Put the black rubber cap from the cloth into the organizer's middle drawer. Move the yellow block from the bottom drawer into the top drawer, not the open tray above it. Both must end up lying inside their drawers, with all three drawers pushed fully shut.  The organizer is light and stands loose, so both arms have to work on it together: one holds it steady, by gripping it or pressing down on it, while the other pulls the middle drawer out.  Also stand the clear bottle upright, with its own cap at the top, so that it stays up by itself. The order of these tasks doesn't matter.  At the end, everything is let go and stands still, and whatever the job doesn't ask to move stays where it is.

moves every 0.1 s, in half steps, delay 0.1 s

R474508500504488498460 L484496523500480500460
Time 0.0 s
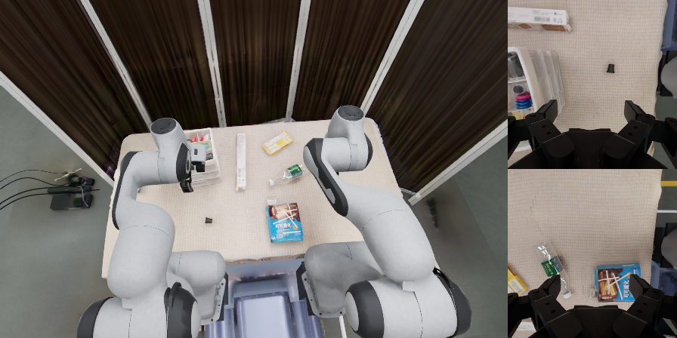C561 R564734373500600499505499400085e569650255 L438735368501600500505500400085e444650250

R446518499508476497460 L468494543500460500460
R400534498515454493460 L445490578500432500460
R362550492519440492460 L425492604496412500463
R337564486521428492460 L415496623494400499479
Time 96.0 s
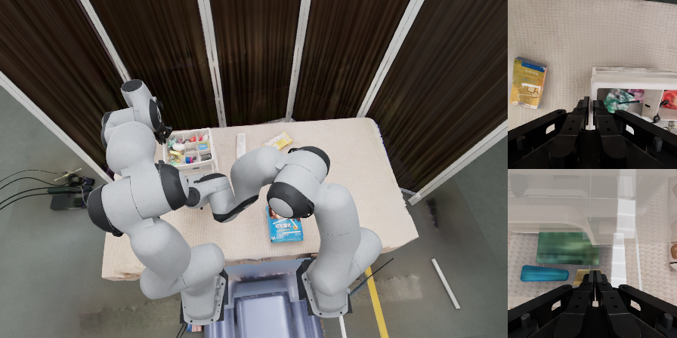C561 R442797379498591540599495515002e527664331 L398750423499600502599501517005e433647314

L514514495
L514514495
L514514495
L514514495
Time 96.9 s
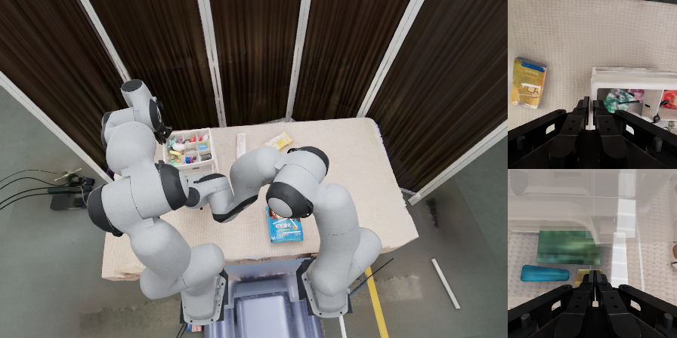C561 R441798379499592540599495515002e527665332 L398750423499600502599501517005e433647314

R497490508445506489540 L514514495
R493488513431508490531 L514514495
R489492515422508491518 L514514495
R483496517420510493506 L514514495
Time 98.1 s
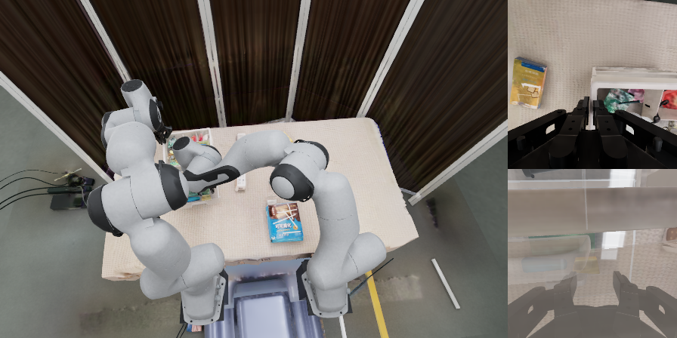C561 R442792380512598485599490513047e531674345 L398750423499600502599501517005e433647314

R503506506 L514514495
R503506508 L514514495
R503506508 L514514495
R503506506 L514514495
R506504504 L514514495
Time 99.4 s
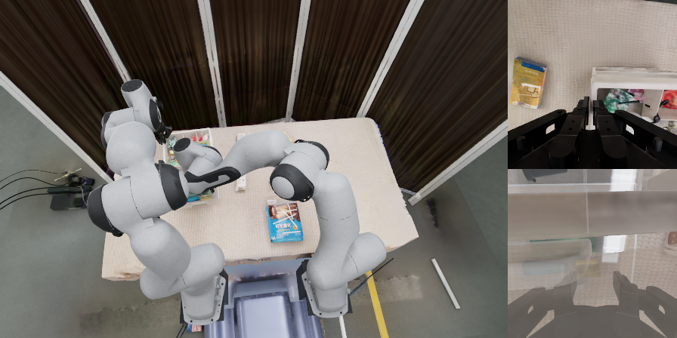C561 R442792381511599488599491513047e531673345 L398750423499600502599501516005e433647314

L514514495
L514514495
L514514495
L514514495
R501492492510498505460 L514514495
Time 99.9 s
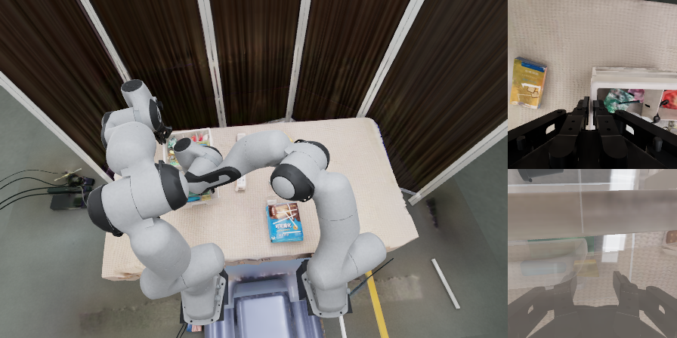C561 R442792381511599488599491512047e531673344 L398750423499600502599501516005e433647314

R499484488521496508460 L514514495
R500468478539492515460 L514514495
R499450470552488520469 L514514495
R495434465562488525485 L514514495
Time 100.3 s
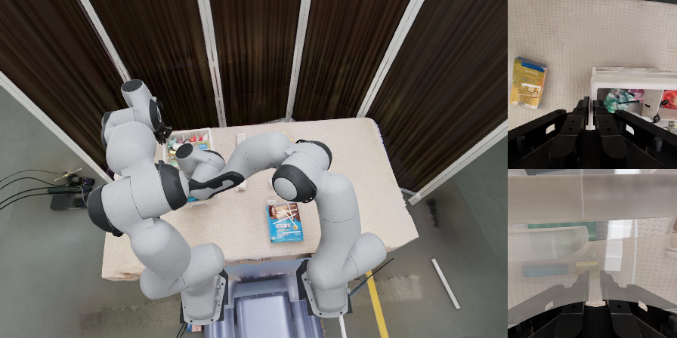C561 R442793380506600498599494513011e532670341 L398750423499600502599501517005e433647314

R495426463566488526494 L514514495
R486422477564488529500 L514514495
R475420488561488533500 L514514495
R456416518551488538500 L514514495
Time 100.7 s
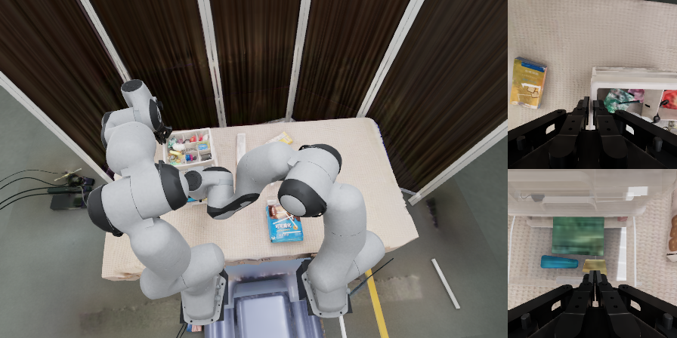C561 R440786375491595530598504518002e534659329 L398750423499600502599501516005e433647314

R442416543541488542499 L514514495
R441426553529490535499 L514514495
R445438554524492528499 L514514495
R450452542517496517499 L514514495
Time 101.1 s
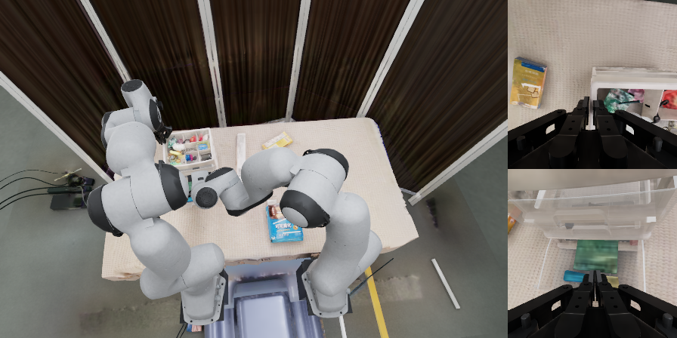C561 R437778378472584547595518526002e535655322 L398750423499600502599501516005e433647314

R453462528511498511499 L514514495
R454468518509498507499 L514514495
R457472514508498505499 L514514495
R460474517508498505499 L514514495
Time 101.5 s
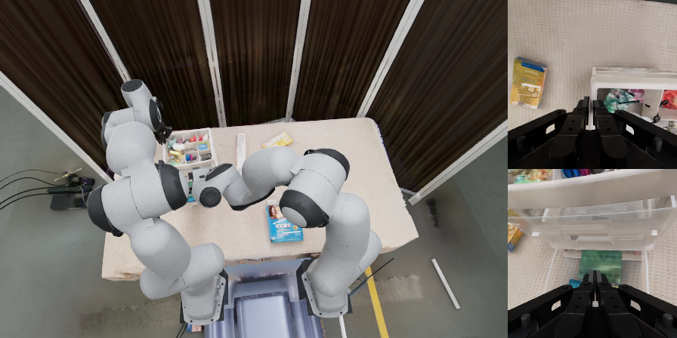C561 R435776380468581549594521527002e535655322 L398750423499600502599501516005e433647314

R464474519508498505499 L514514495
R468478517508498505499 L514514495
R477488514 L514514495
R487500507 L514514495
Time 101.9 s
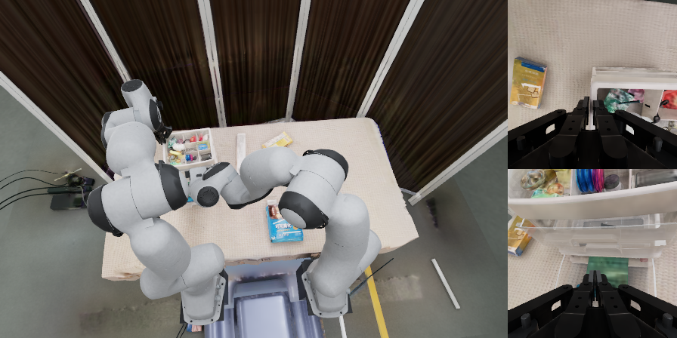C561 R431773382466579551593522528002e534655322 L398750423499600502599501516005e433647314

R496508504 L514514495
R502510502 L514514495
R504506500 L514514495
L514514495
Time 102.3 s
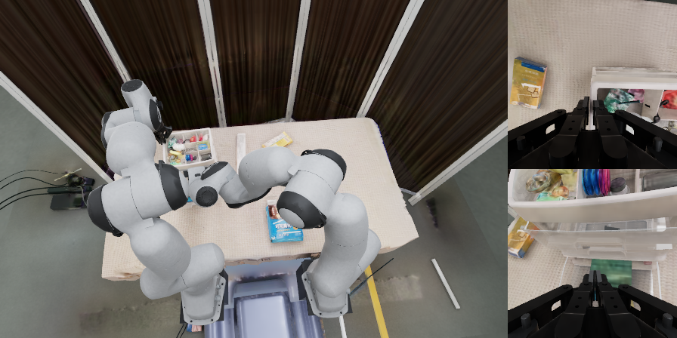C561 R430773383465579551593522529002e533656322 L398750423499600502599501516005e433647314

L514514495
R502496500 L514514495
R502496500 L514514495
R502496500 L514514495
R502496498 L514514495
R502496498 L514514495
R502496498 L514514495
R502496498 L514514495
R502496498 L514514495
R500496498498500498499e502498498 L514514495
R500496498e504498498 L514514495
R500496496496500496499e504498500 L514514495
R500498498494500496499e504498500 L514514495
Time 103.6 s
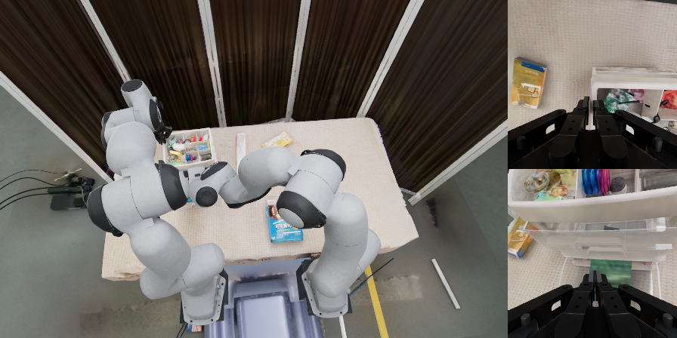C561 R430773383466579552593522528002e533656322 L398750423499600502599501516005e433647314

L514514495
R506502501 L514514495
R506502502 L514514495
R506502501 L514514495
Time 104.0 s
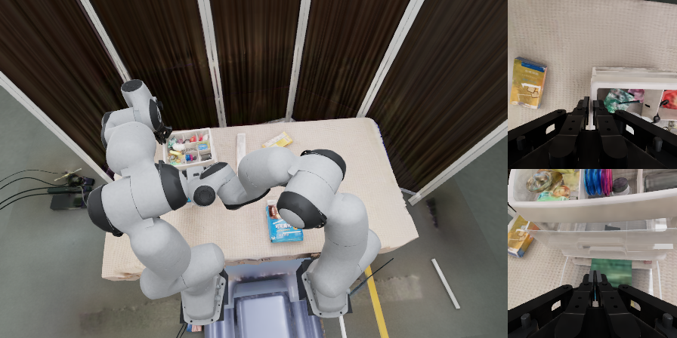C561 R430772382467580551594521528002e533656322 L398750423499600502599501516005e433647314

R504504498 L514514495
R502504496 L514514495
R502504494 L514514495
R502504494 L514514495
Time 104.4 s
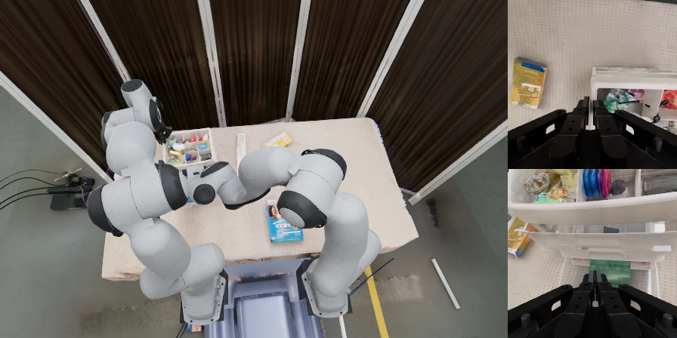C561 R430772383467580550594521528002e534656322 L398750423499600502599501516005e433647314

R502504496 L514514495
R502502496 L514514495
L514514495
L514514495
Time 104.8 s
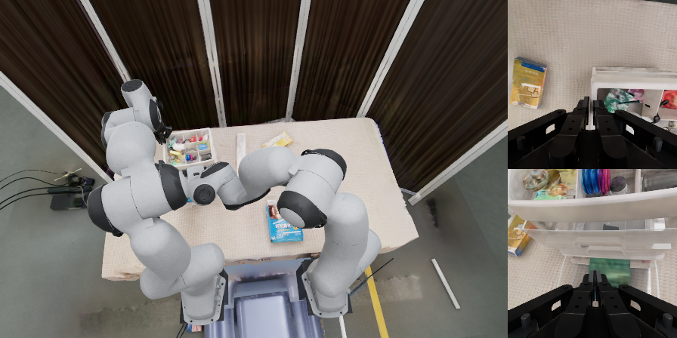C561 R430773382468580550594520528002e534656322 L398750423499600502599501516005e433647314

L514514495
L514514495
R495494512 L514514495
R494490522 L514514495
R489492533 L514514495
R483494541 L514514495
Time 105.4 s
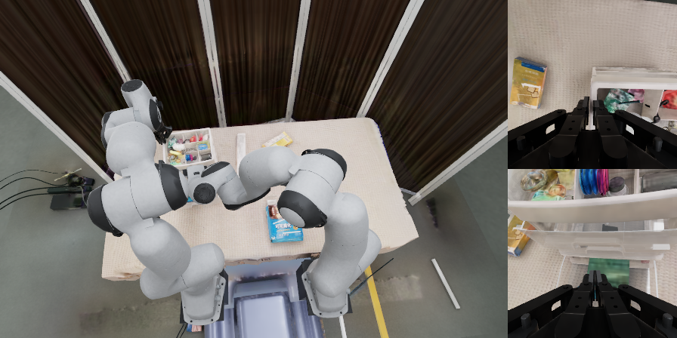C561 R431773383468581549594520528002e534656323 L398750423499600502599501516005e433647314

R477496540 L514514495
R471500538 L514514495
R467506533 L514514495
R463510533 L514514495
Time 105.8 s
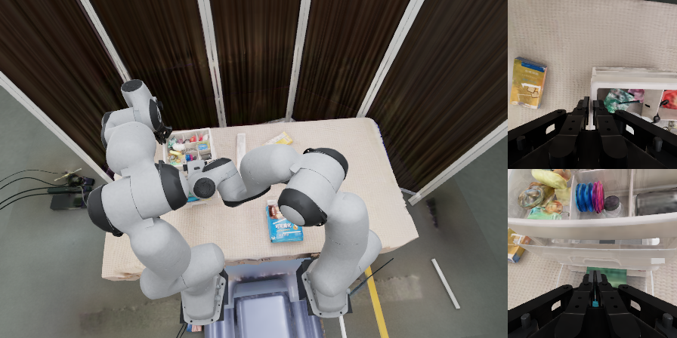C561 R431771388468581550594520528002e534656324 L398750423499600502599501516005e433647314

R462512527 L514514495
R458512523 L514514495
R456512516 L514514495
R457510512 L514514495
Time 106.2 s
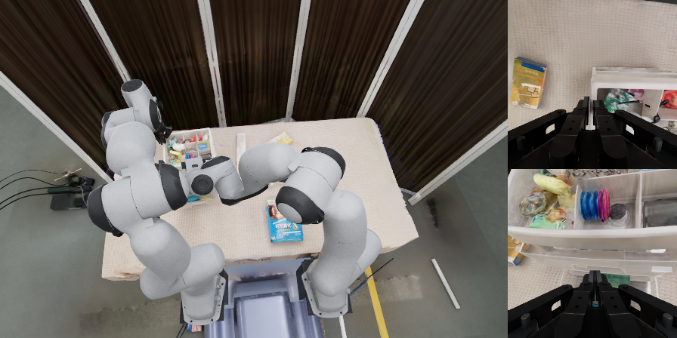C561 R428771390468581550594520528002e533657325 L398750423499600502599501516005e433647314

R457510510 L514514495
R459510511 L514514495
R465510513 L514514495
R473510514 L514514495
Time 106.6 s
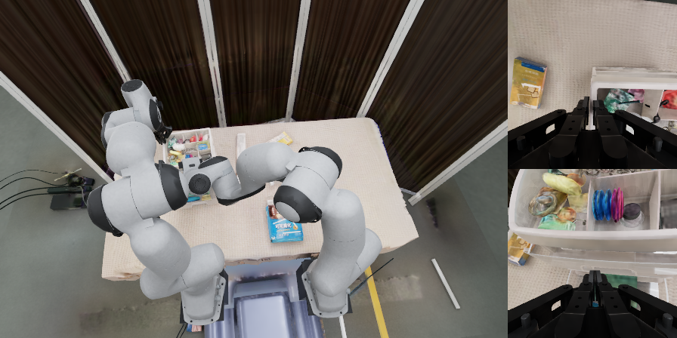C561 R425771390466581549593522529002e532659326 L398750423499600502599501516005e433647314

R477510514 L514514495
R481510512 L514514495
R481510512 L514514495
R481508512 L514514495
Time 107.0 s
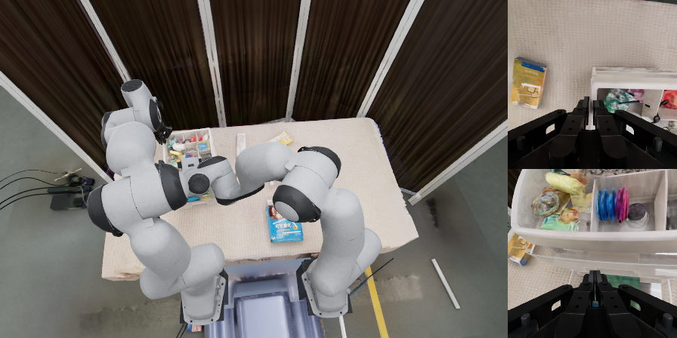C561 R424771390466581549593522529002e531659327 L398750423499600502599501516005e433647314

R481508510 L514514495
R485508507 L514514495
R492506503 L514514495
R492502497 L514514495
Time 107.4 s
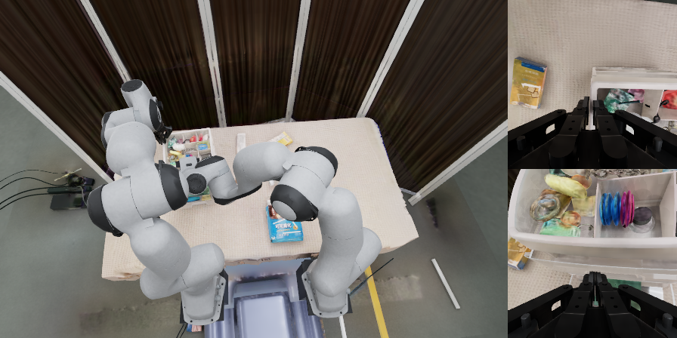C561 R423772392468580550594520528002e530661328 L398750423499600502599501517005e433647314

R495500494 L514514495
R495500494 L514514495
R495500494 L514514495
R495500494 L514514495
R495500494 L514514495
R495500494 L514514495
R495500494 L514514495
R495500494 L514514495
R495500488 L514514495
R496498480 L514514495
R498498472 L514514495
R499498466 L514514495
R502498454 L514514495
R503498444 L516514495
